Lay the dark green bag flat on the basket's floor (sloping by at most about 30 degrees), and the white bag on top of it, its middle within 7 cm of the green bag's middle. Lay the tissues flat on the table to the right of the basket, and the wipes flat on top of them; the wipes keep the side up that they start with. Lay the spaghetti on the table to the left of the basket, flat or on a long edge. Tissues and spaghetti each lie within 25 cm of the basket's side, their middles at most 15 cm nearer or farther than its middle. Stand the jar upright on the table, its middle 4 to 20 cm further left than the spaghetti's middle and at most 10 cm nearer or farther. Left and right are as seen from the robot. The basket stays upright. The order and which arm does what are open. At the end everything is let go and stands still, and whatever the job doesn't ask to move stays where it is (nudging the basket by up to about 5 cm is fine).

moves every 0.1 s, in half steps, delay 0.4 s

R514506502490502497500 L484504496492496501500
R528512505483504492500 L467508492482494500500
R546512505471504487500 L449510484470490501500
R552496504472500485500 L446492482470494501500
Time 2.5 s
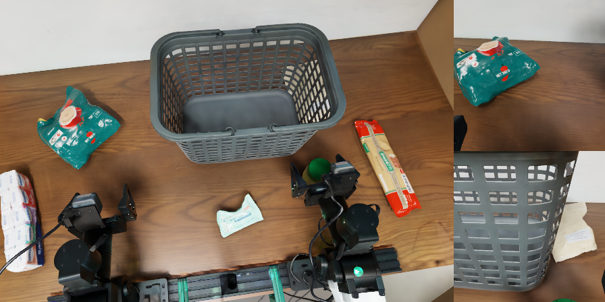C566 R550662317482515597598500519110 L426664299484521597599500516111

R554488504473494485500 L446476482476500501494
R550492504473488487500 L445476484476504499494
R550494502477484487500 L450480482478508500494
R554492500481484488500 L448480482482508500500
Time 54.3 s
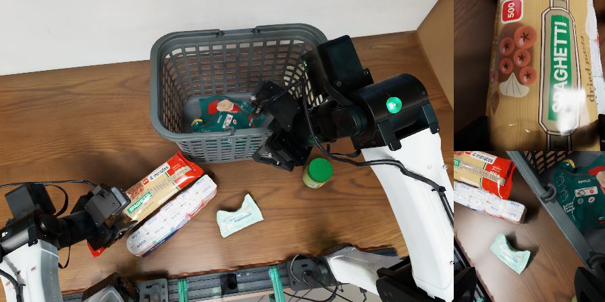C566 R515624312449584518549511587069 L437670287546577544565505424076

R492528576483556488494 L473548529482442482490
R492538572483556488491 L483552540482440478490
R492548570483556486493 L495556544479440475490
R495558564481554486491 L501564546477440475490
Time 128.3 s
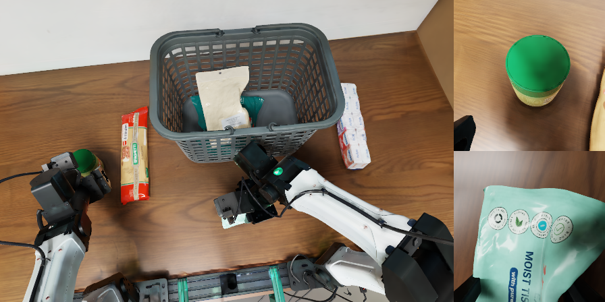C566 R510687291467594491466497594052 L404682312471566569592500539097

R590516506491548495490
R588516508491546495490
R583516509490544497490
R581516509492542497490
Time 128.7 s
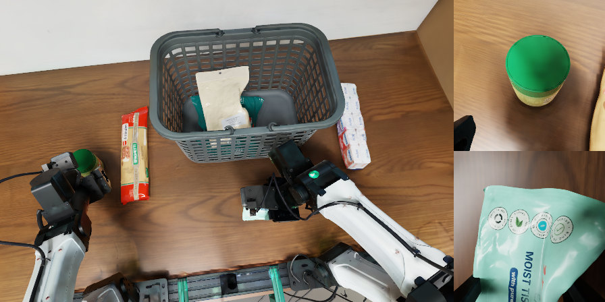C566 R525686293466594499492498600052 L404682312471566569592500539097

R580516509492540499490
R578514509492538499490
R575510512492538499490
R572506518494536501490
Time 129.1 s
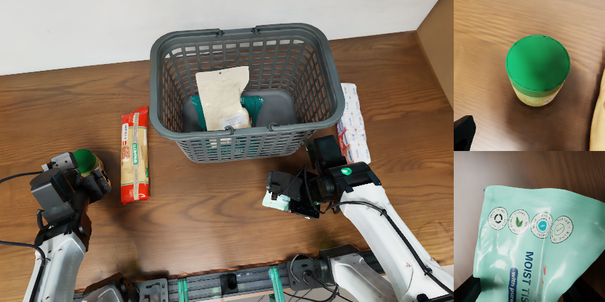C566 R539685298468594508522499597052 L404682312471566569592500539097

R572500524494536501490
R573494530498534502490
R571492532498534502490
R571492534498534502490
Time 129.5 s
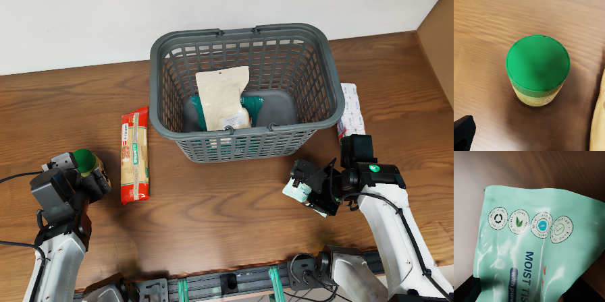C566 R552685301471595515547500588052 L404682312471566569592500539097

R568490536496534502490
R568490538496536504490
R568488542496538504490
R565488545496538504490
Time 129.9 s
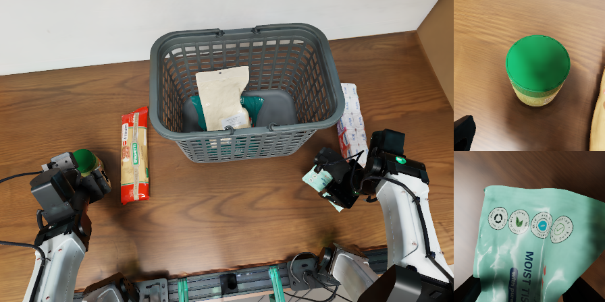C566 R564683306475595521566501575052 L404682312471566569592500539097

R561486553496538502490
R556486557496538502490
R549486564496540502490
R547486570496540502490
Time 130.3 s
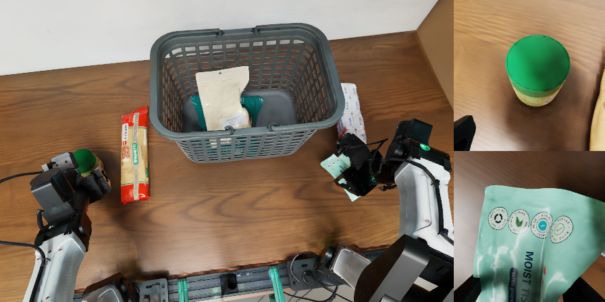C566 R575680313479594525579501562052 L404682312471566569592500539097

R540490571496538502490
R534494574494538501490
R526498577494538501490
R524500577494536501490
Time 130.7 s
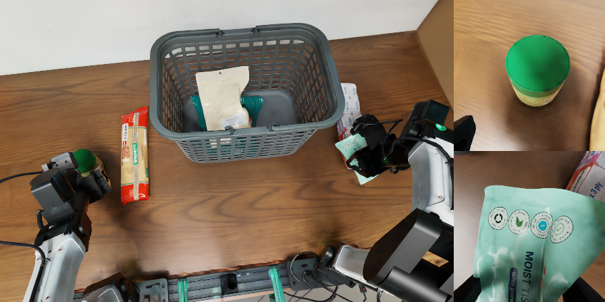C566 R583675323484594529588501547052 L404682312471566569592500539097

R523506579494538501490
R521512583496538502490
R517518578494536501490
R516540572494534501490
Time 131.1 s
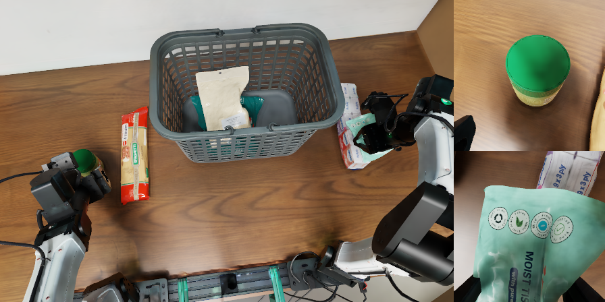C566 R588671336489594531595501531052 L404682312471566569592500539097

R515560568496532500490
R512568554494528499490
R509570529492520501490
R509566513494514499490
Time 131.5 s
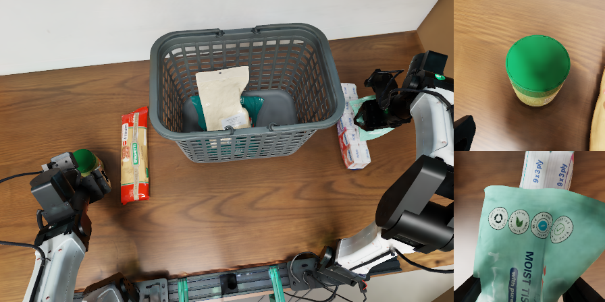C566 R590670350494594533599501515052 L404682312471566569592500539097

R508562503494508499490
R501568488490504501490
R498572482486502502490
R498570482486502502490
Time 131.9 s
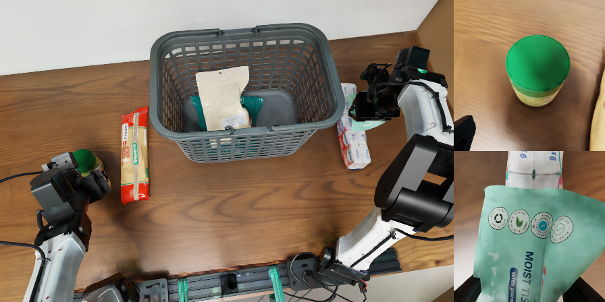C566 R592678359498594534600501504052 L404682312471566569592500539097

R498558484488502501490
R498552482488502501490
R498546482488502501490
R498544484488502501490
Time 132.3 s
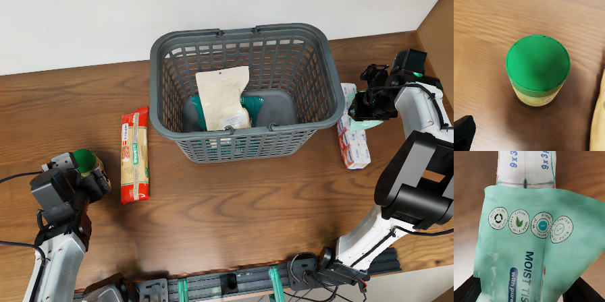C566 R592681360499593536600501502052 L404682312471566569592500539097

R498544484490502501490
R498544484490500501490
R498538486490500501528
R499524492494500501528
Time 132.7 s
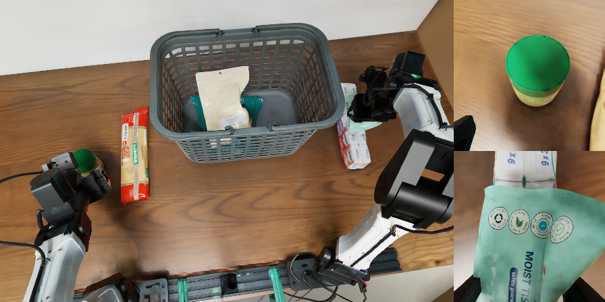C566 R593682360499594535600501501052 L404682312471566569592500539097

R498508496498500500517
R498504498
hold
hold
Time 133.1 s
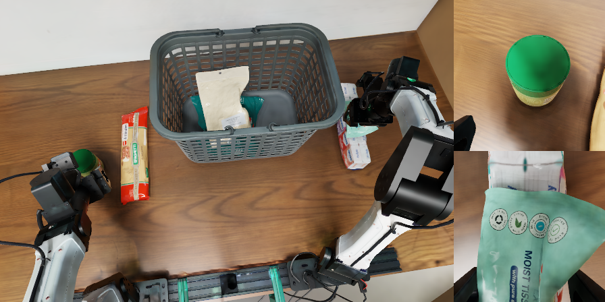C566 R592687358498595532600502501070 L404682312471566569592500539097

R501476490
R500452480
R501422474
R506388479508500497500
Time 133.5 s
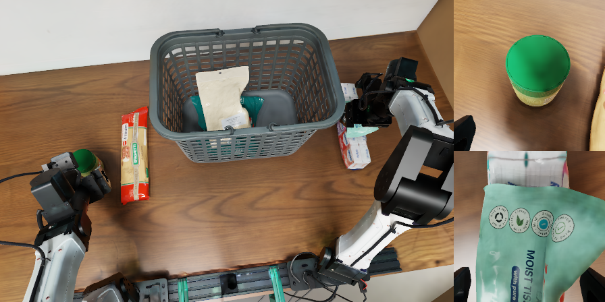C566 R592688358498595531600502501078 L404682312471566569592500539097

R514368479517498494500
R521362474519498492500
R521394478517498494500
R517424490517498494500
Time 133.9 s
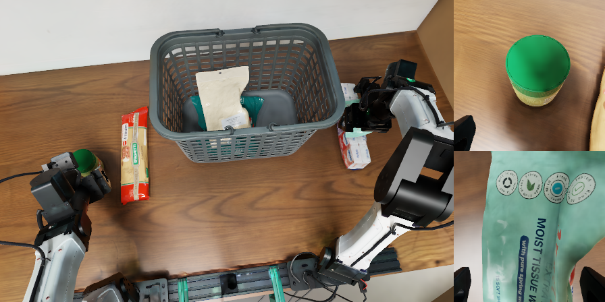C566 R590686352496597523600504501078 L404682312471566569592500539097

R513448493515496496500
R509456489510496497500
R508458485510496499500
R504464486508496499500
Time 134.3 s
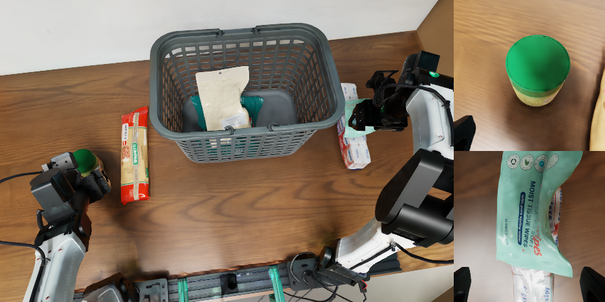C566 R591673347498597526600503500078 L404682312471566569592500539097

R503468490508496499500
R499472492506496501500
R499476494506498501500
R501474494508498501500
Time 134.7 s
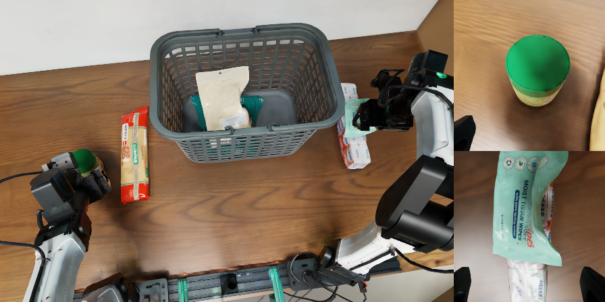C566 R593670346499596528600501500078 L404682312471566569592500539097

R500474496508498501500
R498478496506498501500
R496488498
R498496500
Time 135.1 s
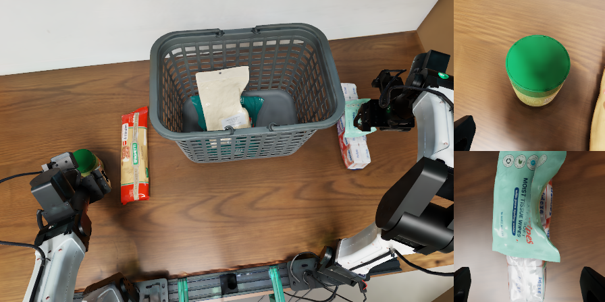C566 R593669345499596528600501500078 L404682312471566569592500539097

hold
hold
hold
hold
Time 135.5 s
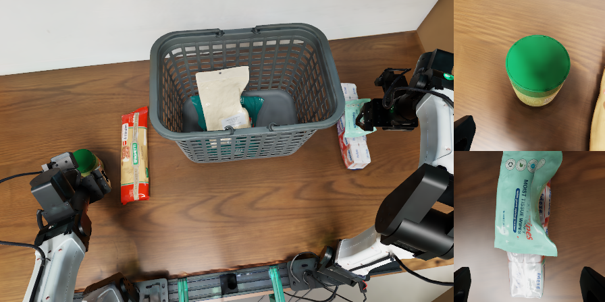C566 R593666344499595530600501501078 L404682312471566569592500539097

hold
hold
hold
hold
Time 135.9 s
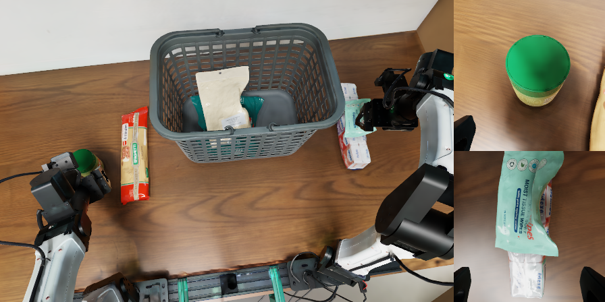C566 R593666344498595530600501501078 L404682312471566569592500539098

hold
hold
hold
hold
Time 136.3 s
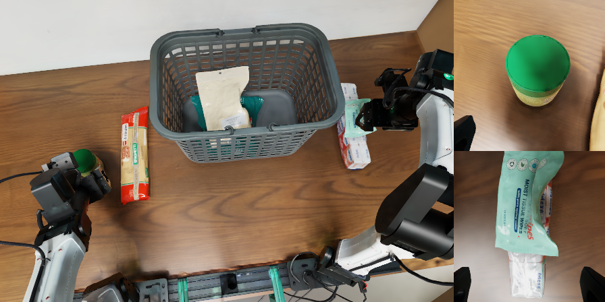C566 R593666344498595530600502501078 L404682312471566569592500539098

hold
hold
hold
hold
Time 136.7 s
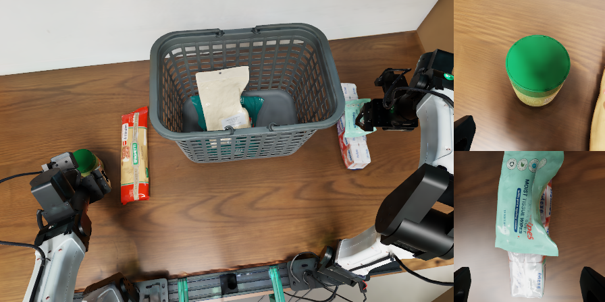C566 R593666344498595530600502501078 L404682312471566569592500539098

done
